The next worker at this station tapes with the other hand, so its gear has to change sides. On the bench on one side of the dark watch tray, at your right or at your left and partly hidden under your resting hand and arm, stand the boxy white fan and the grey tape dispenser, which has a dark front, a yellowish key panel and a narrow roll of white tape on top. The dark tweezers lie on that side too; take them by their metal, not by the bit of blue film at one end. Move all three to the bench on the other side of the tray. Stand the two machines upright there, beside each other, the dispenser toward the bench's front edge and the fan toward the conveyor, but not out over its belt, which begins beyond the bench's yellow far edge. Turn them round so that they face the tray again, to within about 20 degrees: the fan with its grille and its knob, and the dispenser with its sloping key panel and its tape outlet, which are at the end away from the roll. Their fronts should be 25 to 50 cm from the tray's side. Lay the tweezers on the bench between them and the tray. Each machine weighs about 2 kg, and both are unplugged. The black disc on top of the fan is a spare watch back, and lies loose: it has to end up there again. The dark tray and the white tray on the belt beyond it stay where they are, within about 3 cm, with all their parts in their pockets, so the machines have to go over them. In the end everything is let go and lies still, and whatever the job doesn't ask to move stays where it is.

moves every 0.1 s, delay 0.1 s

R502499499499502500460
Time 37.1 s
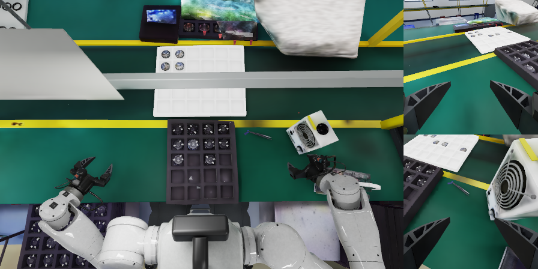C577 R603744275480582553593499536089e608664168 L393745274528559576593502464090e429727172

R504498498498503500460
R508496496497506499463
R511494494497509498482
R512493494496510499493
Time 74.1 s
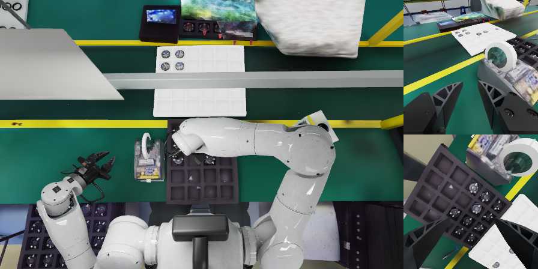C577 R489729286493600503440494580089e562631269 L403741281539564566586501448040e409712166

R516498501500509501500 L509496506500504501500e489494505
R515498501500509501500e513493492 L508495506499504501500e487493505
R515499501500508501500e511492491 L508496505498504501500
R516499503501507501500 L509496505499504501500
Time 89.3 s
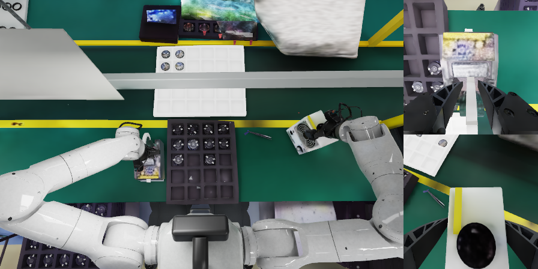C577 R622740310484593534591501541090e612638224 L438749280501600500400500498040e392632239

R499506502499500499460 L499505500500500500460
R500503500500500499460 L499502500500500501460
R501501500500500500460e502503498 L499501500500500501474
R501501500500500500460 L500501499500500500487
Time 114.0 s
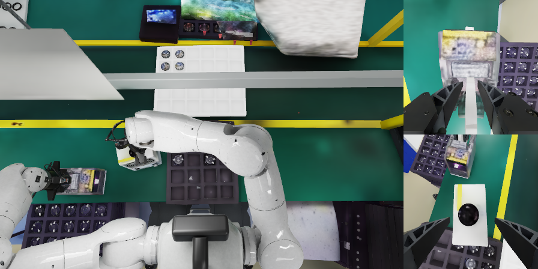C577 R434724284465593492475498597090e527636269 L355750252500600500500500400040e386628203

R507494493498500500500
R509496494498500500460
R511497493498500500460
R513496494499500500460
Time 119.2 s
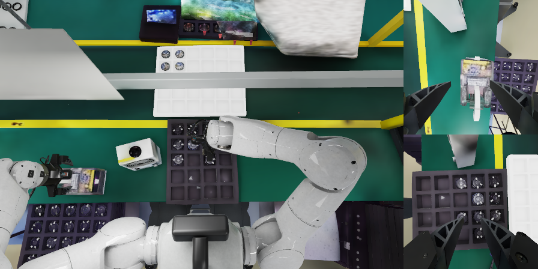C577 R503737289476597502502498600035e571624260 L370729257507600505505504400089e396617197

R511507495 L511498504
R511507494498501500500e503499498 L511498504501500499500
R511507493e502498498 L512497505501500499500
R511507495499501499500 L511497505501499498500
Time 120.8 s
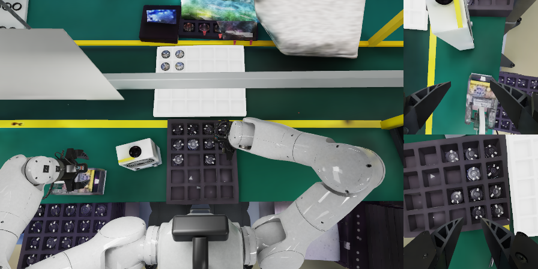C577 R525746291480598504510498599035e581626257 L387726264514598510510509401089e397616194

R510506498499502500500 L511498504501500499500
R510506498 L512498504501500498500
R511506499 L511498505
R511506498498501501500 L511498505501499499500
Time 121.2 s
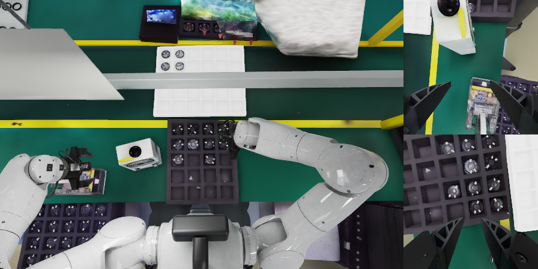C577 R530748292481598504512498599035e583626256 L391725265516598511512509401089e398616194

R510505498499502500500 L512499504501499499500
R509505499e500499499 L511499504502500499500
R509505499499501501500 L511498504502500498500
R511506499 L511498504
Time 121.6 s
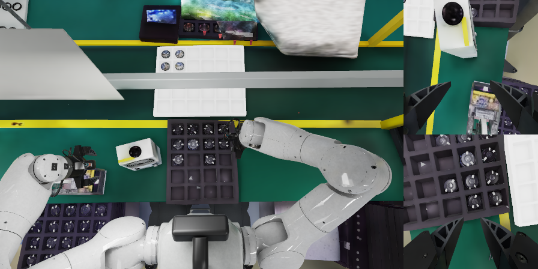C577 R536750294482598505515498599035e585627255 L395725267518598513513511401089e398616194

R510506500498501501500 L511498505501499499500
R510505500498502501500 L512498505
R510506500 L512499504501500498500
R510507499499501501500 L512499505
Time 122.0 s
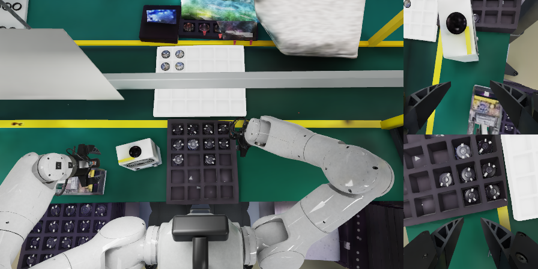C577 R541752296482598505517498599035e586628255 L400724268519597515515512402089e398616194

R509506498 L511499504501499498500
R509506499499501501500 L512499504
R509506501 L512499504501500499500
R509506501498502501500 L512499505502500499500e496505497
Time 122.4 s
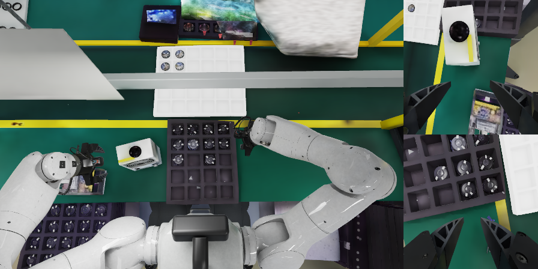C577 R546754297482598506518498598035e588629254 L404724270521596516517513402089e398616193

R509506501 L512499504502499498500e496505497
R509506501499501501500 L513498505
R509506501499501501500 L512499505501500498500
R509506501 L512499505
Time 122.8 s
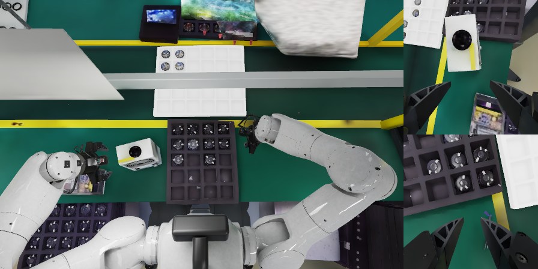C577 R552755300482598506521498598035e590631254 L408724272523596518518514403089e397617193

R508506502499501502500 L511500504501499499500
R508506502 L512500503501499499500
R509506501499501502500 L513500503501500498500
R509505502 L512499504
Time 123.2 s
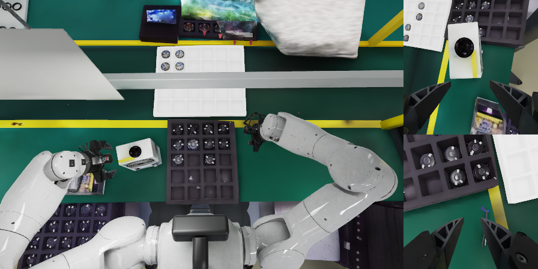C577 R557757302481598507523498597035e591632254 L412723273524595520520515403089e396618193

R509506502499502502500 L512499504501499498500
R508506503 L512499504
R509506502e499503504 L513499504501500498500
R508505502499501501500 L513499505
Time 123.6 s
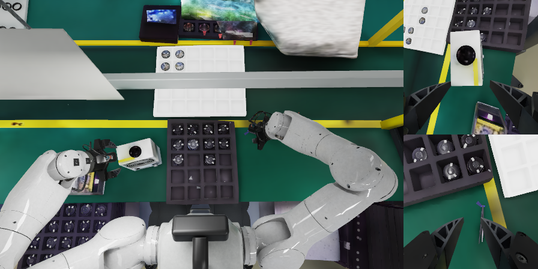C577 R562759305480598508525498597035e593634254 L417723275526594522522516404089e396618193

R508505502 L512500504501499499500
R502504499 L507501502
R502504499499501502500 L507501501
R503504500 L508500502501500499500
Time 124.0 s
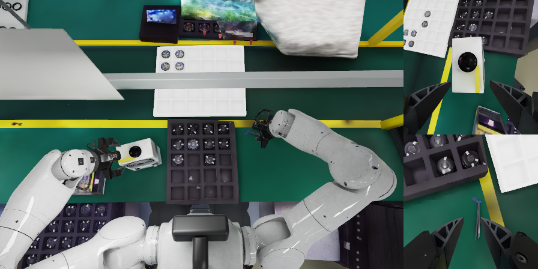C577 R566760307480598508527497596035e593635255 L420723276526594523523517404089e395619194

R505505501 L509500502
R503505500 L508500502501500498500
R503504499498500501500 L507499503
R502504499499501502500 L507499502
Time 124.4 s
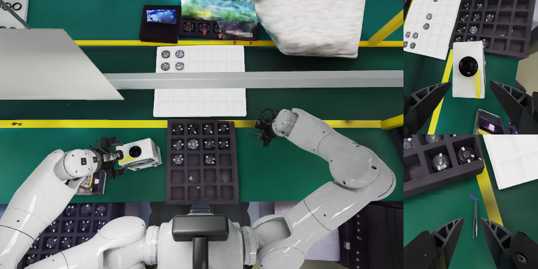C577 R569761308480598508528498596035e594636255 L423723277527593524524518405089e394619194

R501503500 L506499502
R500504499 L506500502500500499500
R500503499 L506501501
R500503498 L505501501
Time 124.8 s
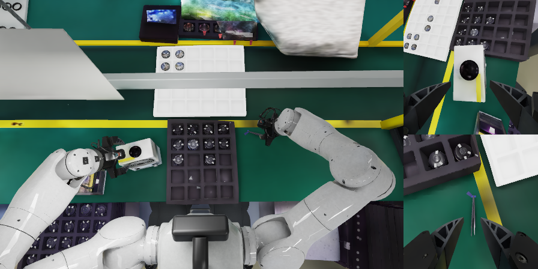C577 R571762309479597509529498596035e594637255 L425722278528593525524518405089e394620194

R499503499 L505500501500500499500
R498503498 L504500501e496505499
R498503498499500501500 L504500501
R498502498 L504500501
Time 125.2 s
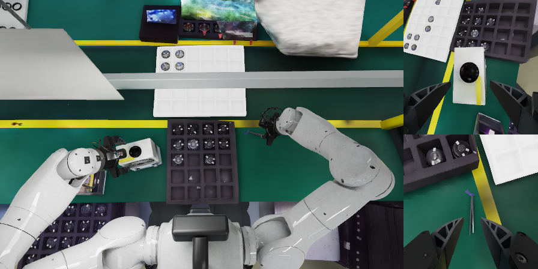C577 R573762310479597509529498596035e594638255 L426722278529592525525518405089e393621195

R498502498 L504500501501500500500
R498503498 L504500501
R498503498 L504499501
R497503497498500502500 L503499501
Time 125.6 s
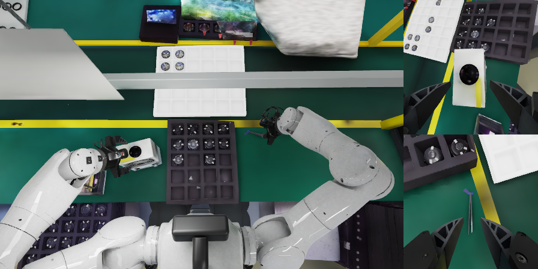C577 R574763311479597509529497596035e595638255 L427723279528592526526519405089e393621195

R497502498 L503500501
R497502498 L503500501
R497502499 L504500501500500499500
R497503498 L504500501
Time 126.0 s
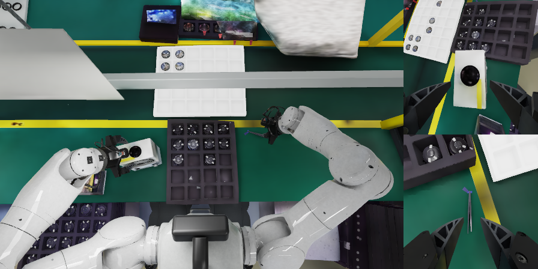C577 R575763311479597508530498595035e595639256 L428722279529592526526519405089e392621195

R497502498 L503500500
R496502497 L502500500
R495502497
R494502497
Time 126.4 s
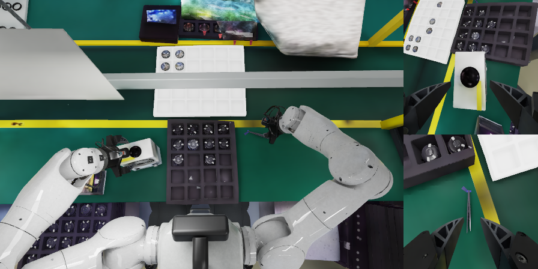C577 R576763312479597508530498595035e595639256 L429722279529592526526519405089e392622195

R494501497
R494501497
R496501497
R497501498
R498500499
hold
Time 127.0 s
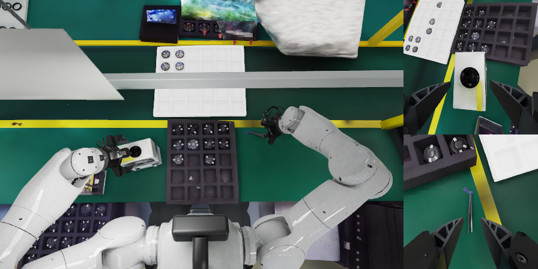C577 R575764311478597508530499595035e595640256 L429722279529592526526519405089e392622195

hold
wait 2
R498504500 L503506500501500499500
R497508500500501500500 L505511500
R497510499 L507515498500501499500
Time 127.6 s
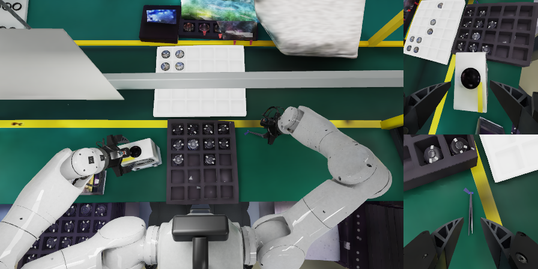C577 R574764311478597507530500595035e595640256 L429723280530592527526520406089e392622196

R499507500 L505511499
R500506501 L504510499
R500507501 L504510500
R499508500500500501500 L502507504
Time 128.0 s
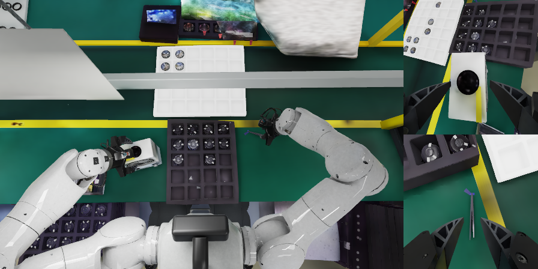C577 R573768310477597507530500595035e594642258 L431728280530591527526520405089e389624199

R499507501 L500503508
R501505501 L498502507498501500500
R501503501 L499502504496501499500
R501502501 L499502504495500499500
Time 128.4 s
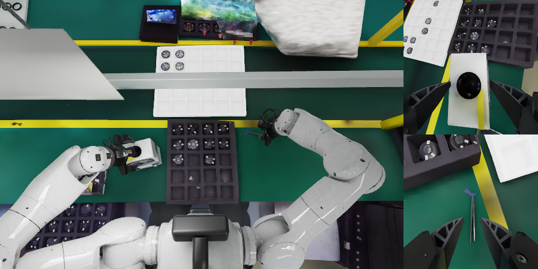C577 R572770310476597507530501595035e594644259 L432729281532592523524516404090e387627203

R502503501 L499503504494499499500
R502503501 L500504504494499499500
R502504501 L501504504494500498500
R501505502 L502506502494500498500
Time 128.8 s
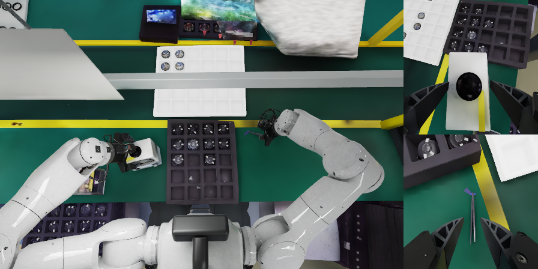C577 R572771310476597507530501595035e594644259 L432731281533593516525507403090e385629207

R501507501 L503508500494500498500
R501508501 L504511501497500499500
R501510501 L504514501
R501510502 L504515500
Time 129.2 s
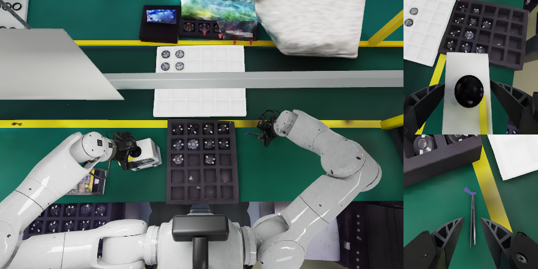C577 R572774310476597507530500595035e594646260 L434734282535593510525501403090e384632212

R501511501 L505515500
R501510501 L506515500e493516507
R501510501 L506514500e493516506
R501506502 L505508500
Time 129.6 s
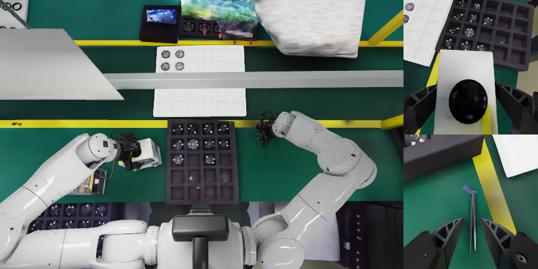C577 R572778310476597507530500595035e593649262 L435740282535593510525501403090e382636215

R502502501501501499465 L502503499499500500460
R502500501501501499465 L499501500500500500460
R501500500500500500479 L500501500500500500460
R502500501500500500491 L500501500500500500460
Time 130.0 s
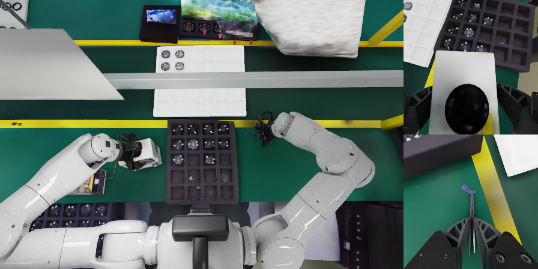C577 R572779310477597508530500595009e593650262 L436741282535593510525501403088e381638216

R502500501500500500491 L500501500500500500460
R501500500500500500491 L499501500
R501496500 L499499500
R501491500 L500498499
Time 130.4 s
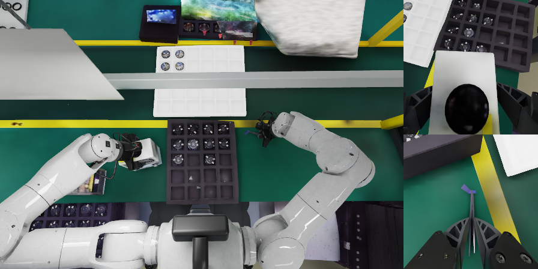C577 R572779311477597508530500595009e593650262 L436741282535593510525501403088e381638216

R500489500 L500497499
R500490500 L499496500
R500491500 L500496500
R500491500 L500495501
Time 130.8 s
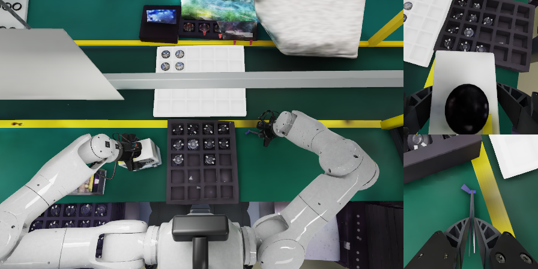C577 R572775311477597508530500595009e594647261 L436741282535593510526501403088e381638215

R500492500 L501495501
R500493500 L501494501
R500494500 L501494502
R500494499 L501494503
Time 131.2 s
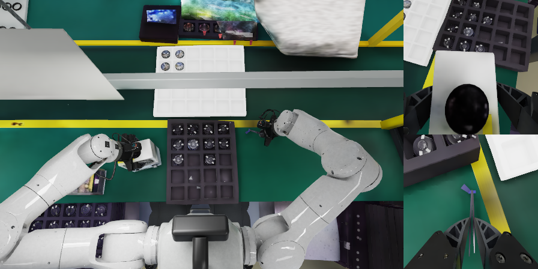C577 R572772311477597508530500595009e594645260 L436741281535593509526500403088e381638215

R500495499 L502493504
R500495500 L502493504
R500496500 L502493504
R500496500 L502493505
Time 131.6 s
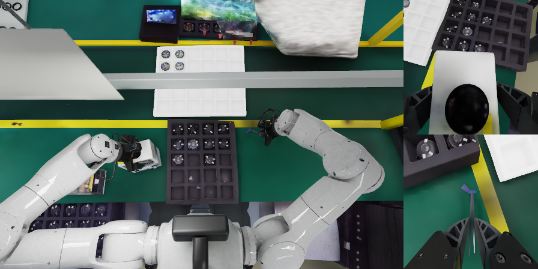C577 R572770311477597508530500595009e594644259 L436741281535593508526499403088e381638215

R501496499 L501493505
R501496500 L501493505
R500496500 L502493505
R500496500 L502494504
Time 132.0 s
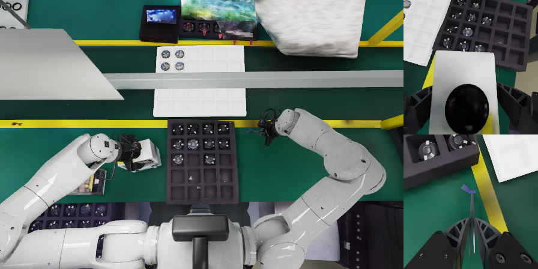C577 R573769311477597508530500595009e594643258 L436740281535593509526499403088e381637215

R500496500 L501495503
R500496500 L500496502
R500496500 L500498501
R500496499
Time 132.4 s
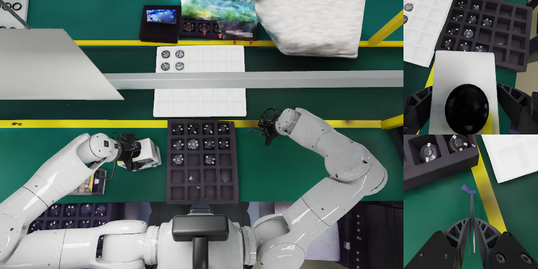C577 R572768311477597508530500595009e594642258 L436738282535593509525500403088e381637214

R500497499 L500499500
hold
hold
hold
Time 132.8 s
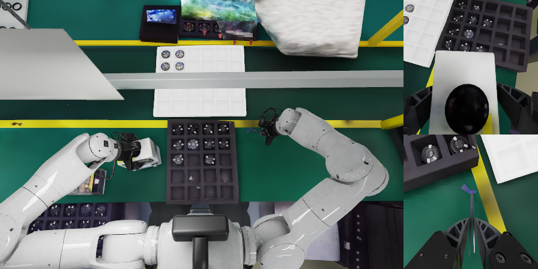C577 R572767311477597508530500595009e595642257 L436738282535593510525501403088e381637214

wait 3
R497499495
R494498490
R491497488
R491497488
R492497488
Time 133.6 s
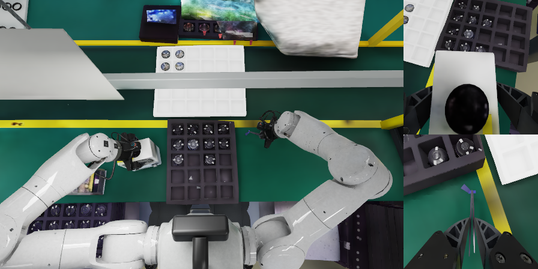C577 R570766307477597508530500595009e595640256 L436738282535593510525500403088e381637214

R493498489
R492498489
R492497488
R491497487
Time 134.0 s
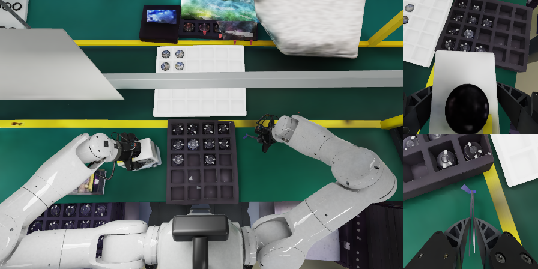C577 R567765301477597508530500595009e596638253 L436738282535593510525500403088e381637214

R492497488
R491497488
R492497488
R491498488
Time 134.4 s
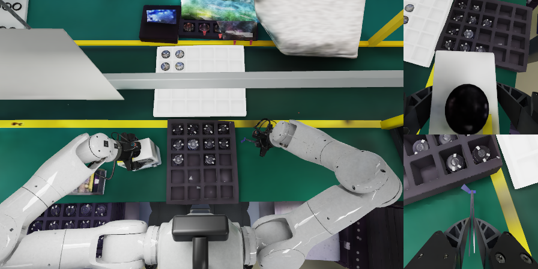C577 R564764297477597508530500595009e597636251 L436738282535593510525500403088e381637214

R492498488
R491497488
R491497489
R490498489
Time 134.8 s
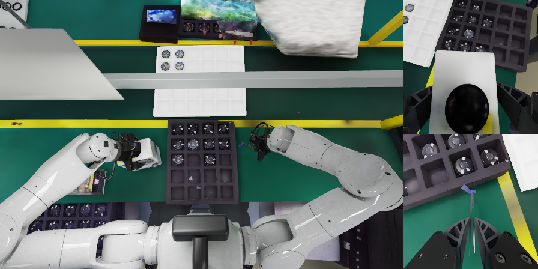C577 R561763292477597508530500595009e597634249 L436738282535593510525500403088e381637214

R490498489
R490497489
R489497491
R487498492
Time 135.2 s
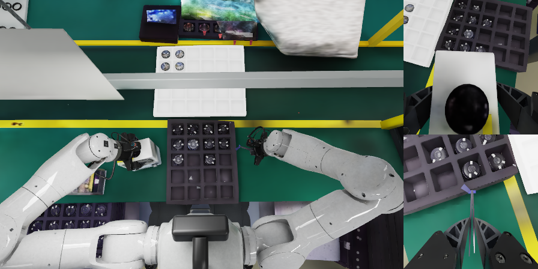C577 R557762288477597508530500595009e598633248 L436738282535593510525500403088e381637214

R486498493
R486498493
R491499496
R490499497
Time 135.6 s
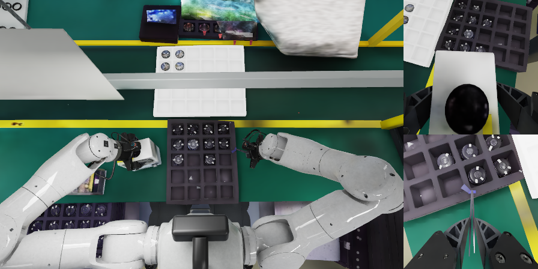C577 R553761285477597508530500595009e597633248 L436738282535593510525500403088e381637214

R487499498
R484500496
R485500497
R490500497
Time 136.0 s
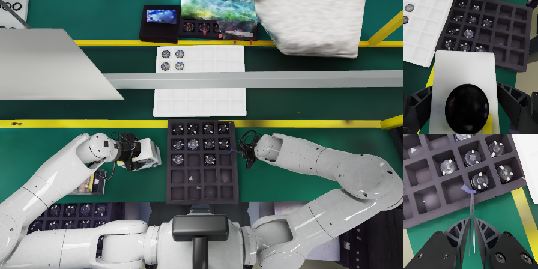C577 R548761284477597508531500595009e596633250 L436738282535593510525500403088e381637214

R489500499
R487501500500499500491
R484501501
R485501500
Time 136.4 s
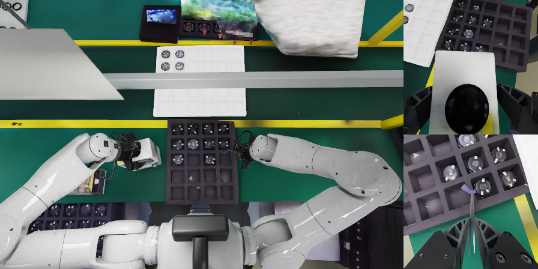C577 R543761284476597508530500595009e594633252 L436738282535593510525500403088e381637214

R484501500
R484501500
R484500501
R485500501
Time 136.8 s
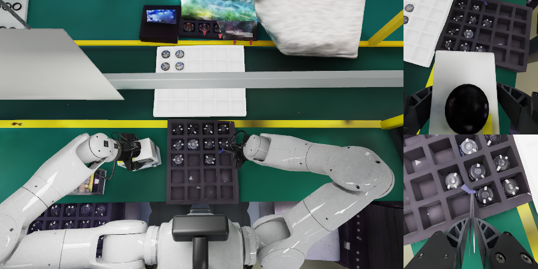C577 R537761284476597508530500595009e592634255 L436738282535593510525500403088e381637214

R485501501
R485501501
R485501501
R485501502
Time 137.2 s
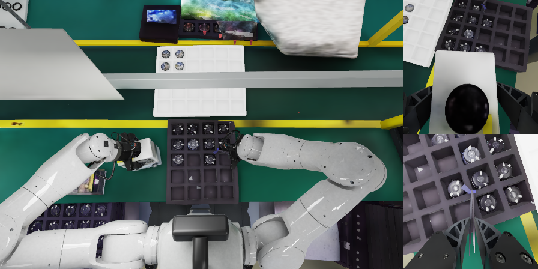C577 R530761284476597508530500595009e588635259 L436738282535593510525500403088e381637214

R485501502e487499510
R485500502e486499509
R484500502500499500491
R485501501
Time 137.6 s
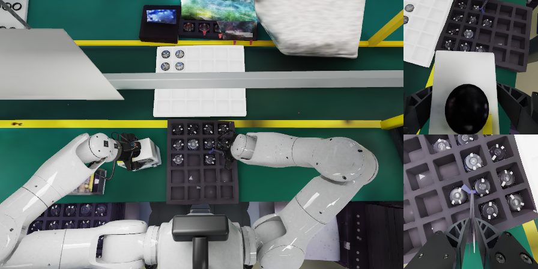C577 R525761284476597507530500596009e584635262 L436738282535593510525500403088e382636214

R485501501 L498496501500499500490
R485501501 L496492502500497500490
R487501501 L495492503
R487501501500499500491 L493493504501497501490
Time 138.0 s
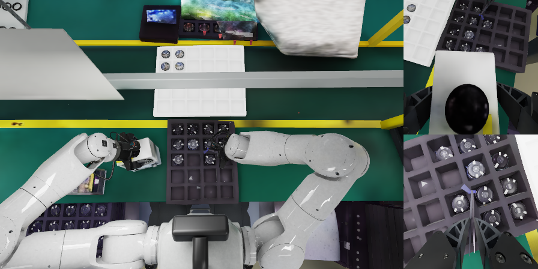C577 R520761284476597507529500596009e580636264 L435736282535593510527500404088e382635213

R486501501 L491493503500496501490
R484500501 L490492504500495501490
R486500500 L491492505500495500490
R486501500 L490494505501494500490
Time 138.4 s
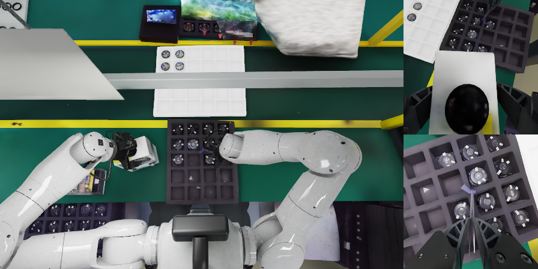C577 R514761284476597507529500596009e577637267 L433734282534593511532500405088e383634211

R485501500 L488496505501494500490
R484501500 L486497505500493501490
R484501501 L487497506500493501490
R487501500 L488497506501494501490
